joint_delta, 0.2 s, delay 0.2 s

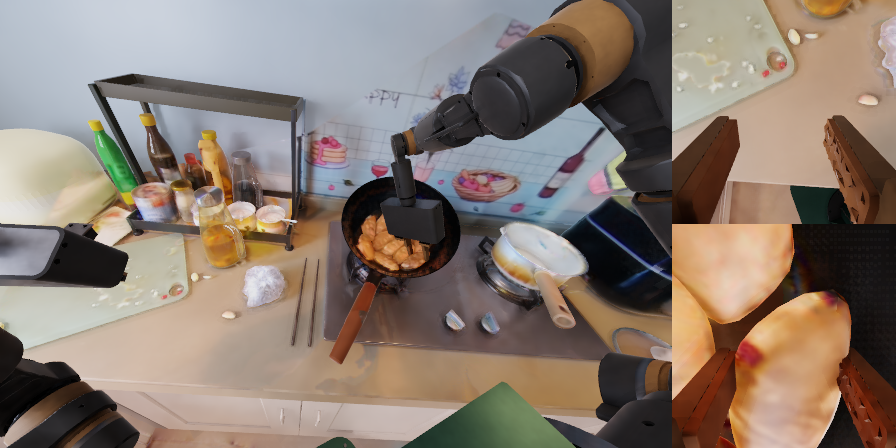R joints 51 109 54 77 18 78 49, 448 -420 98, -40 -27 -87, -85 -25 47, 37. L joints -153 -124 131 -124 10 153 -23, 488 179 203, 44 -16 -88, -34 -94 0, 32. Base. Head -24 42. Camera 183 -20 513, 67 -37 -64, -39 -91 12

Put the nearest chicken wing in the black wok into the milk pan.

R583490487489482562480495 L500500500500500500500499 E501500
